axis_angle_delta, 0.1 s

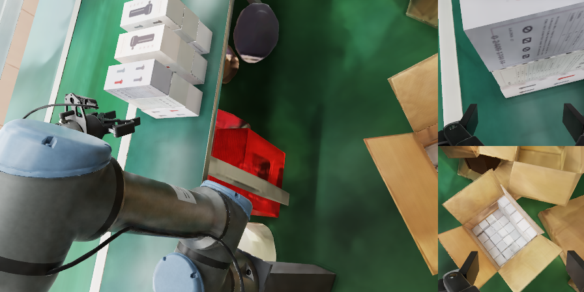R 368 -309 1148, 46 0 -89, 2 -100 1, 88. L 296 644 876, 55 8 -83, 2 -100 -8, 87. Camera 205 -175 1584, 10 57 -81, 34 -79 -51

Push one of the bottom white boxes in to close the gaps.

left position: 1.4 -0.8 -4.8; rotation: -0.21 -0.44 0.87 5.1; gripper: 8.8
